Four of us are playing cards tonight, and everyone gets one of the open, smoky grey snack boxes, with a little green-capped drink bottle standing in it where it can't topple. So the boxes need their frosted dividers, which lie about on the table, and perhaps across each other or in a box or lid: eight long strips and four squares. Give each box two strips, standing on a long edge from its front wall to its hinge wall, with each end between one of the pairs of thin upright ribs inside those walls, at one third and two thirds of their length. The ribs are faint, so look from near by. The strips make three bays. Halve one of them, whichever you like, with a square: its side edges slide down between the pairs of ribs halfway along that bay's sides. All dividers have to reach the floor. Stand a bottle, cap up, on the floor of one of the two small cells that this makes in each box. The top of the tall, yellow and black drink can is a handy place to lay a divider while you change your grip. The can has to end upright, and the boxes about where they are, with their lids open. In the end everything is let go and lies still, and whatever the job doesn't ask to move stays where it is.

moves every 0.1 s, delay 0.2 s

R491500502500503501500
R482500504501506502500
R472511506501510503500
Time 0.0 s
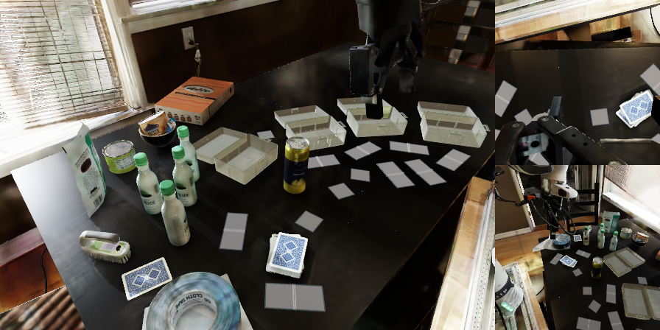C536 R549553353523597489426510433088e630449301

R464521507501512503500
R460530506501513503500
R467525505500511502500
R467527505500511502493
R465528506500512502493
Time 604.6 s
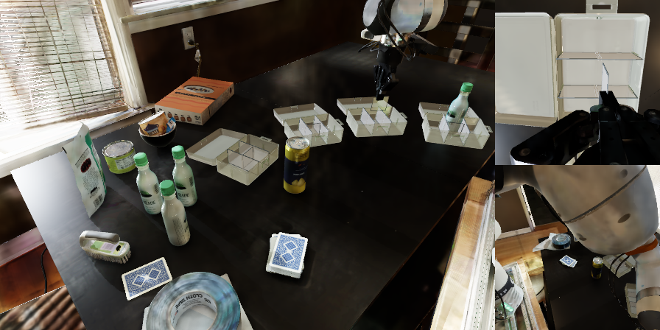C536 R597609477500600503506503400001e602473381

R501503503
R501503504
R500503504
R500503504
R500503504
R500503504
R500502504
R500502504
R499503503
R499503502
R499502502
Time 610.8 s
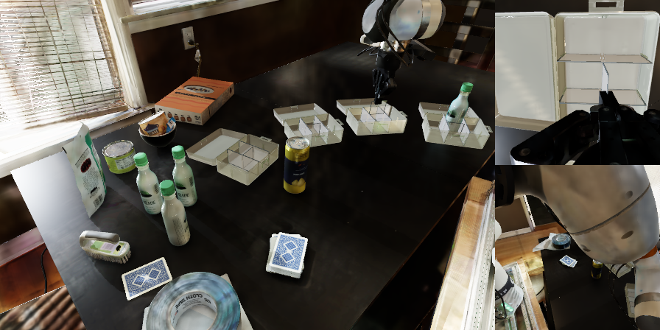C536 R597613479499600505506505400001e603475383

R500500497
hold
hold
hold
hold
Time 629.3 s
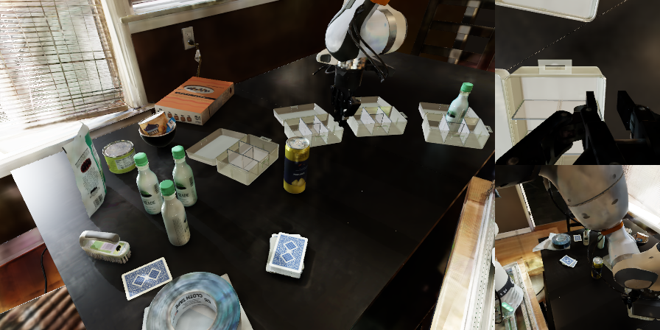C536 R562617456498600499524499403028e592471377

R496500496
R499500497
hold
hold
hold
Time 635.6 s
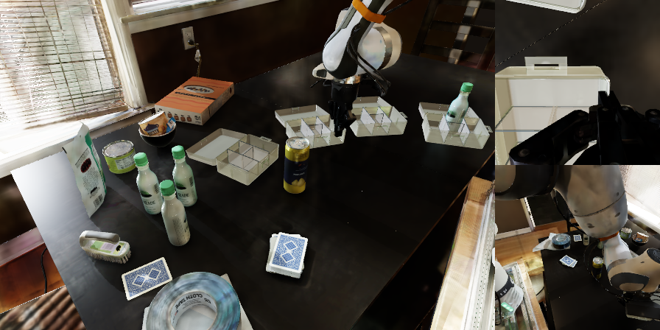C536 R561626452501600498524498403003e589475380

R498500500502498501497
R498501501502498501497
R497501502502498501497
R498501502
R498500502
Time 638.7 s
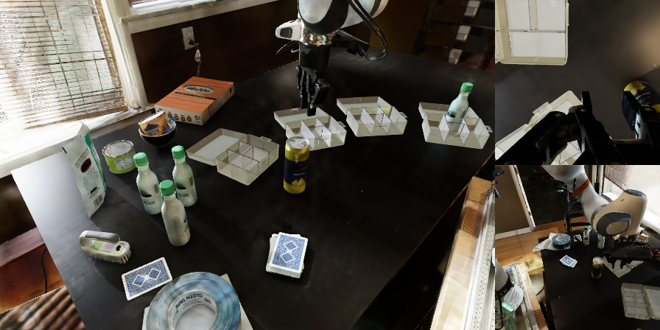C536 R531592429498600502529503404036e589455354

R473490467498503498500
R470491464498503497500
R476493469498503497500
R475494469498503497506
R473496470498503497506
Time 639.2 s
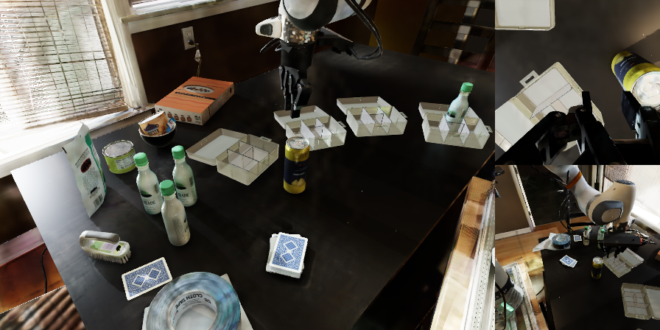C536 R519588419497600502529503404036e588454350

R470497467498503497505
R475497473498503497500
R472498473498503497500
R470498474498503497500
R465498471498503496500
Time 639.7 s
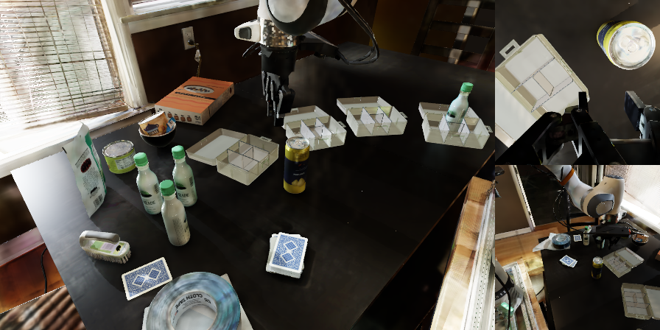C536 R509587408497600501528502404042e585453347

R470500476498502496500
R468502475498502496500
R466504475498503497500
R462505473498503497500
R468505478498503497500
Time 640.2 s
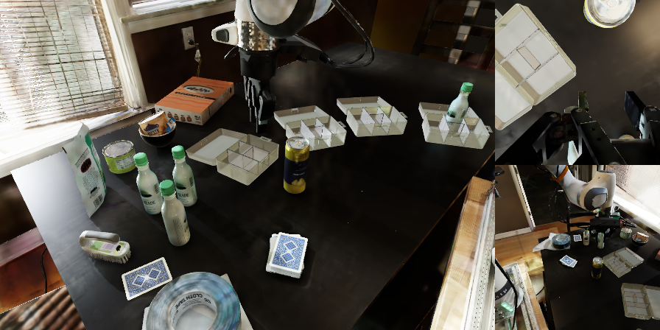C536 R498585398497600502528502404042e583454345

R467505477498502496506
R465505476498503496506
R461505472498503496505
R467506477498503496500
R466506476498502496500
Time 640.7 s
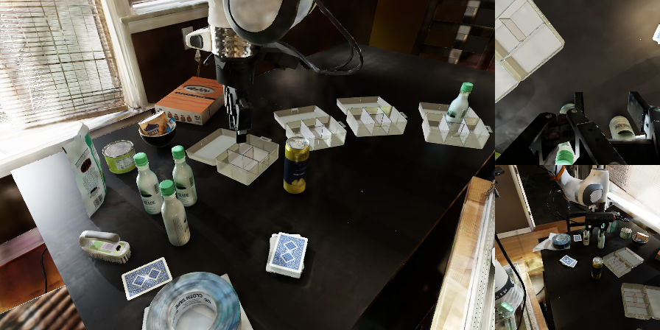C536 R487585389497600502528502404049e578455345

R465506475498502496500
R461506473498503496500
R467506477499503496500
R465507476499503496500
R464507475499503496500
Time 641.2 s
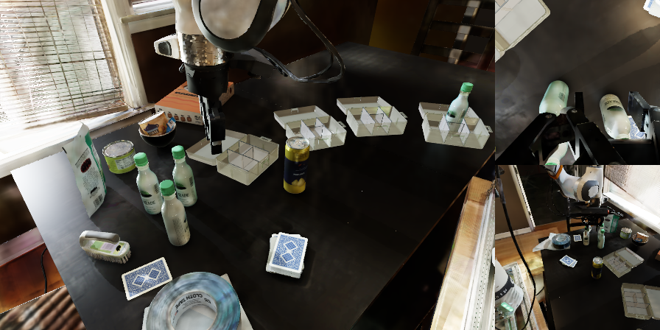C536 R475585379497600501528502404049e573458345

R463507473499503496500
R467507477499503496500
R471509479499502496506
R475510483499502496506
R478511486499503496505
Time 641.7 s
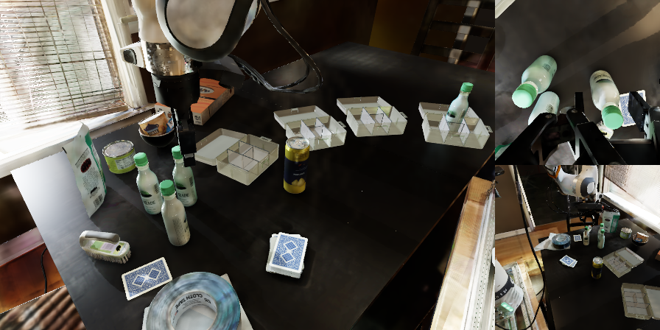C536 R464585370497600501528502404050e567461345

R481511488499503496500
R483510489499503496500
R486510490499503496500
R488509491500502495500
R489509491500502495500
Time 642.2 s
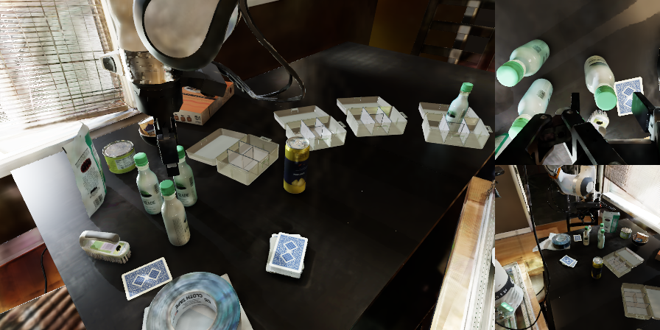C536 R458586365496600500528501404056e563464345

R489508491500502496500
R489508492500503496500
R492508494500503496500
R494508496500503496500
R496508497500502496500
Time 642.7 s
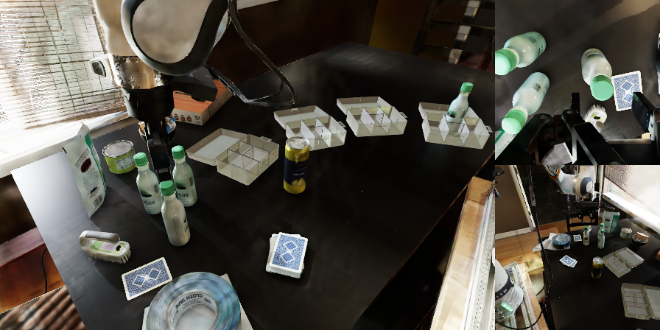C536 R454587363496600500528501404056e561466345

R497507497500502495500
R498507497500502495500
R498507497500502496500
R497506498500502497500
R498505499
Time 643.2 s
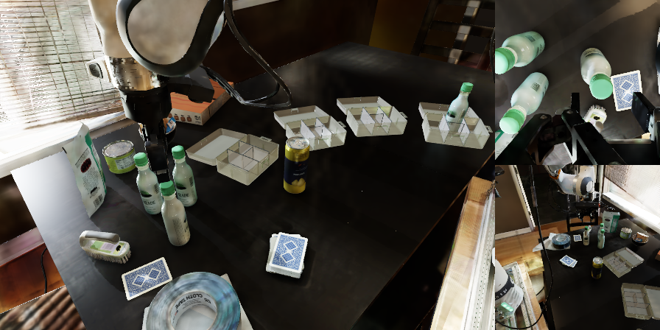C536 R454587362498600500528501404056e560467345

R499503501
R500501502
R501499502
R501498502
R501498500
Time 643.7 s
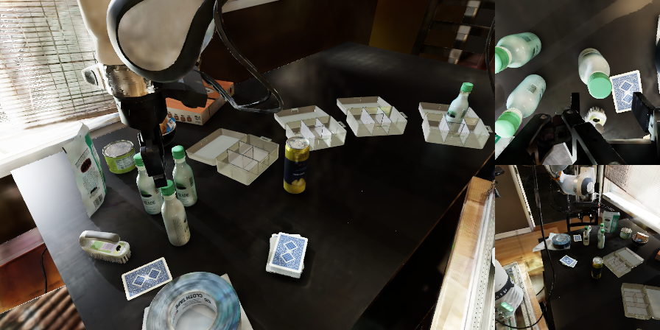C536 R453589361500600500526500403056e558469345

R502498500
R502499499
R502499499
R502499500
R502499500
R503507500
R503514500
R503520500
R502519499
R499519499
R497518499
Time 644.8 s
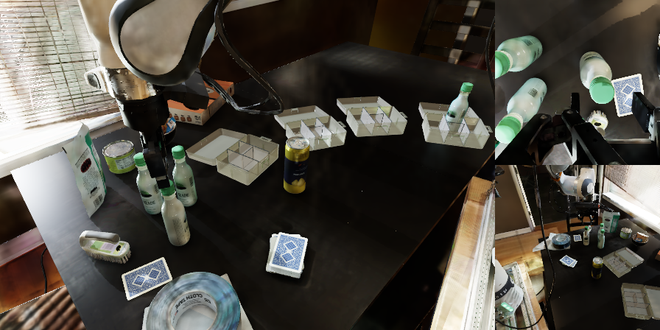C536 R454591362502600500526500403056e557469345

R496517499
R495517499500500503500
R495516499500501503500
R495515499500501503500
R494514499500501503500
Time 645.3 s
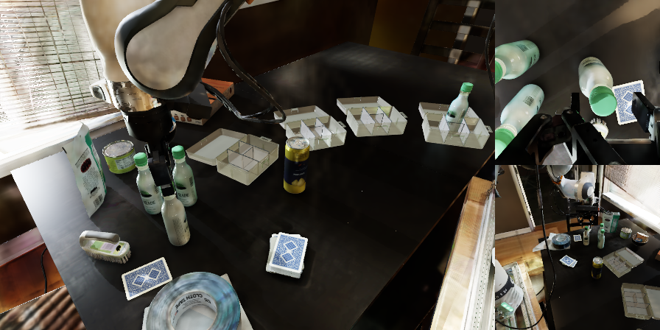C536 R455596362503600500526499404056e556471346

R494512499500500503500
R494509499500500504500
R494507500500500504500
R494506500500500504500
R495506500500500503500
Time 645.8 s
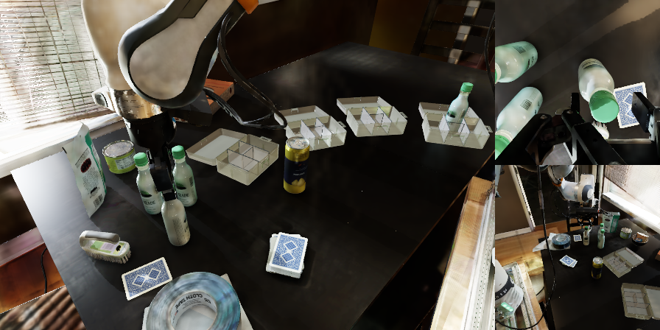C536 R455598362503600500526500404056e555472346

R495506499500500503500
R497506499
R498504499
R500502500
hold
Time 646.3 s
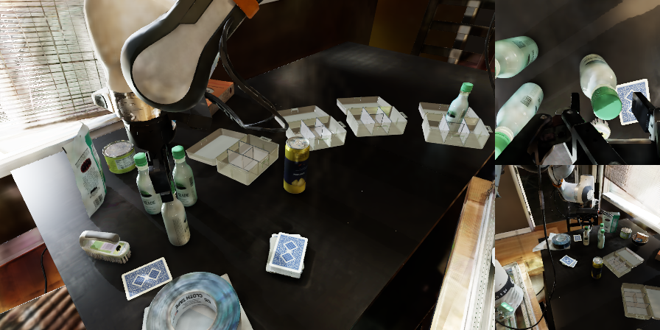C536 R454599362501600500527500404056e554473347

hold
hold
R500499500500500500460
R500499500500500500460
R500499500500500500460
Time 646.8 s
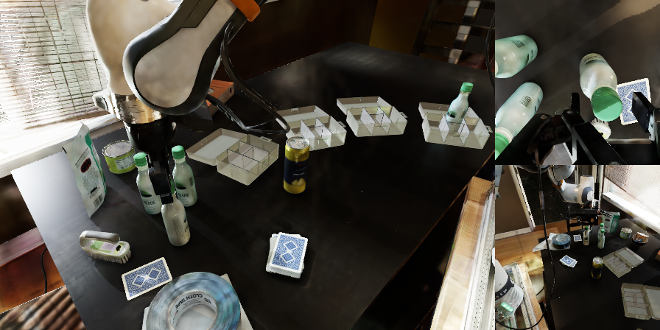C536 R454600362500600500526500404054e554473347

R500499500499500500460
R500499500499500500467
R500499500499500500472
R500499500499500500472
R500499500499500500472
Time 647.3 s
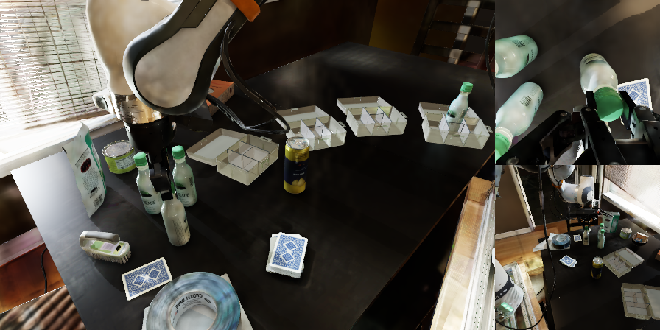C536 R454600362500600500526500404028e554473347

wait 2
R500499498
R500499498
R500493497
R500487498
R508474506
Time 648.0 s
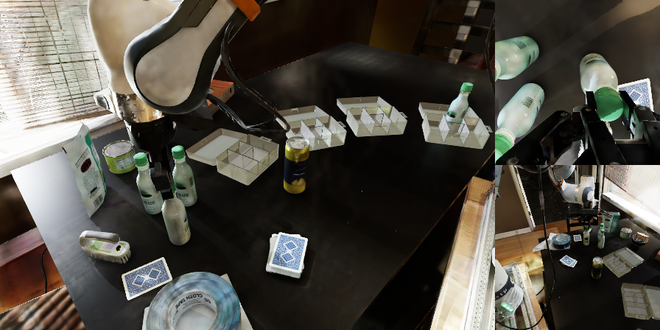C536 R454600362500600500526500403028e555473347

R517461515
R528460524
R538463528
R544470528
R538479519
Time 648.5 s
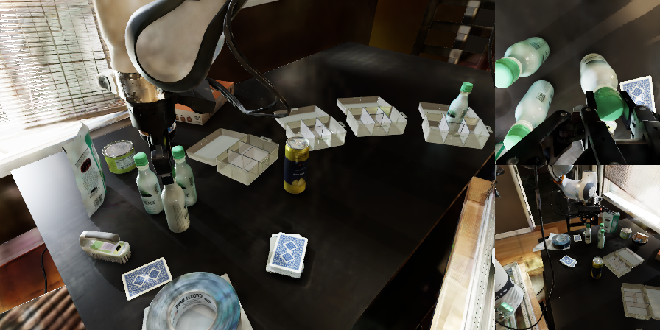C536 R455592367498600500526501403028e559469348

R538482518
R538483518
R540481522
R534482518
R535482519
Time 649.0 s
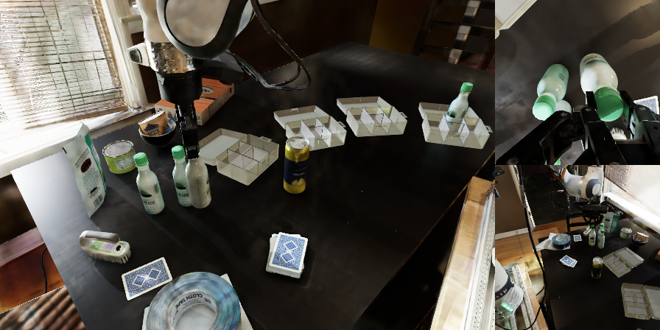C536 R467586378499600501526501403028e567463348

R536483520
R539484523
R533486519
R533487521
R534487522
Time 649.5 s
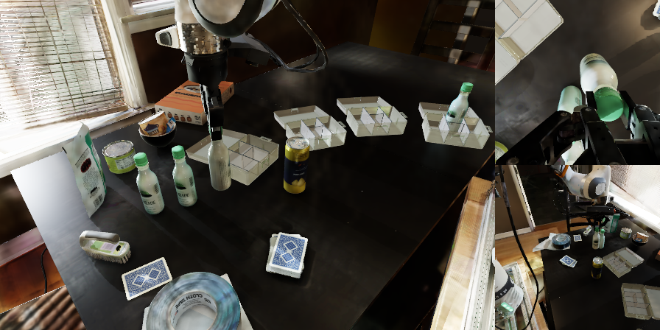C536 R478583389500600500526501403028e574459348

R537488525
R532489520
R533490522
R534490524
R536491527
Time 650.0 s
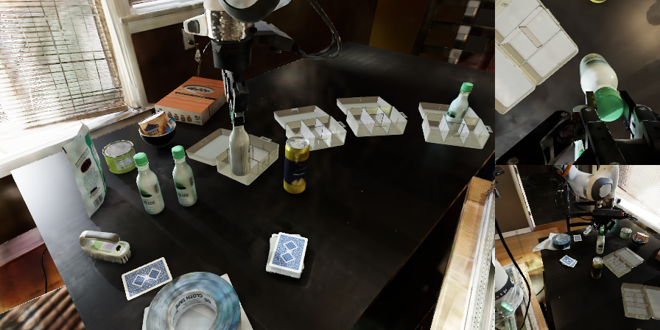C536 R489581399500600500526500403028e579456348

R530491523
R531492524
R532493524
R535493528
R529493523
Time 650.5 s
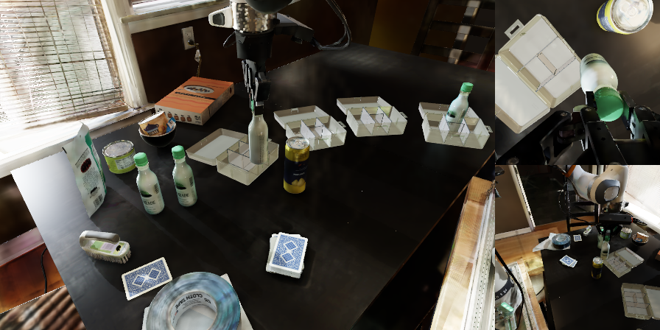C536 R500580409501600500526500403028e583455349

R529493524
R530493525
R533493528
R527493523
R528493525
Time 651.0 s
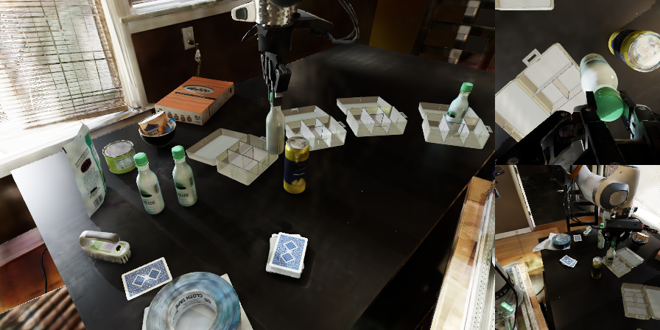C536 R511580419501600500526499403028e586454350

R529494525
R532493529
R526493524
R526493526
R526493528
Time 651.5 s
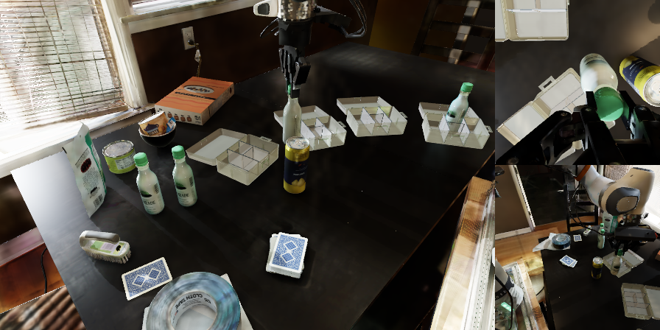C536 R523580430502600500526499403028e589454352

R528493533
R522493529
R523493531
R522495531
R521496532
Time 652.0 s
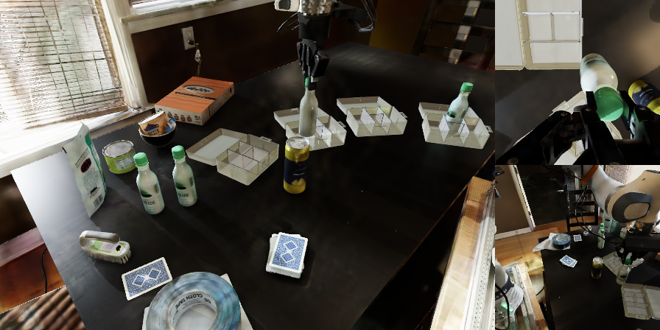C536 R534579439502600500526500403028e592454354

R520498530
R512498523
R508502519
R504505515
R503506514
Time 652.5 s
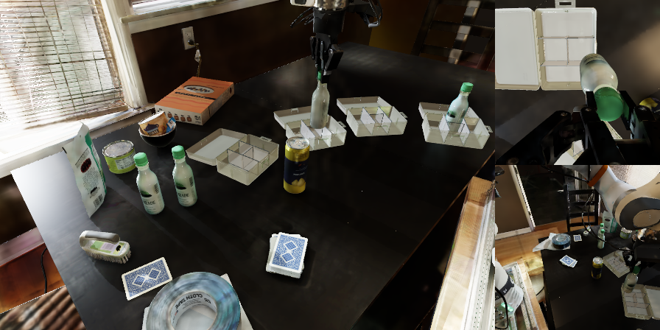C536 R543579448501600501526501403028e594455357

R503506514
R503505514
R503505515
R502504515
R502504515
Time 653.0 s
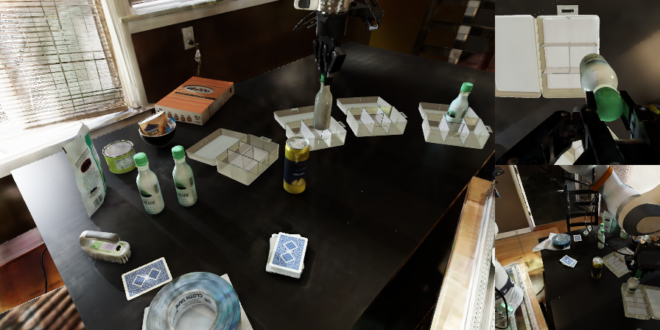C536 R546582450501600500526499403028e594457359

R501503514
R499502513
R498500512
R497499511
R497498510
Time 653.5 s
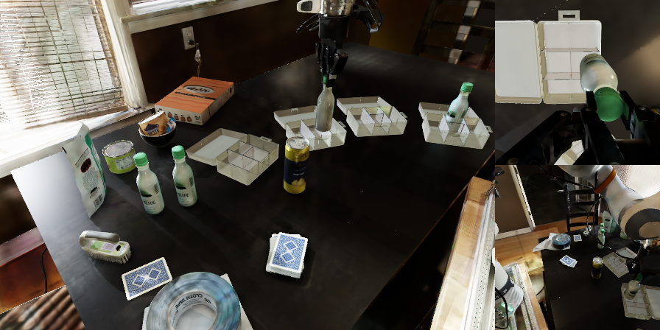C536 R548584451501600499526499403028e594458361

R497498510
R497499509
R497500506
R497501503
R497501500
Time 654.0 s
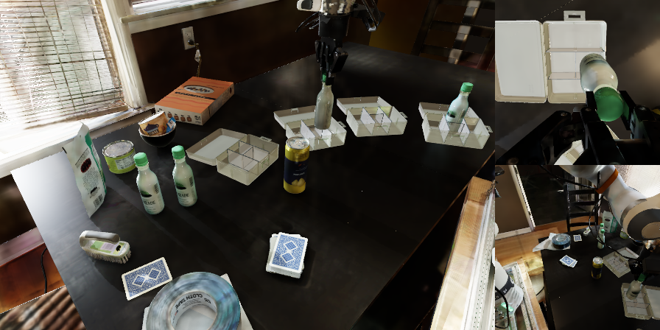C536 R548583454500600499526499403028e594458362

R498500499
R499499498
hold
hold
hold
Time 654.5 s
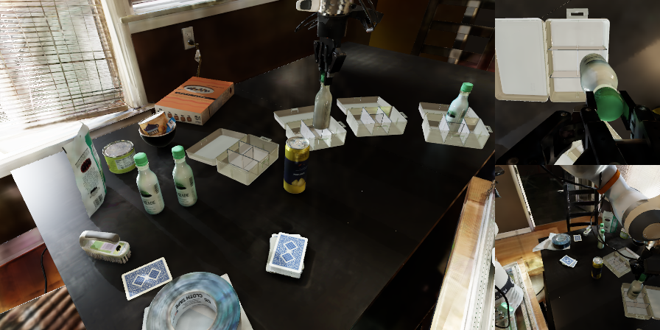C536 R547584454500600499526499404028e594459363

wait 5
R500500499
R500501498
R501502498
R501503498
R501504498
R501505497
R501505497
R501505497
R501505497
R501505497
R501504498
R501503498
hold
hold
